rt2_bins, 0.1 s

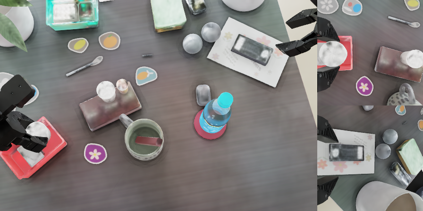R 574 -327 119, 26 43 -87, 85 -52 0, 69. L 371 325 119, 10 -15 -98, -81 -59 1, 49. Camera 182 41 967, 27 -2 -96, -9 -100 0

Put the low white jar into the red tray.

0 128 128 128 128 128 128 93 128 129 123 128 128 128 241
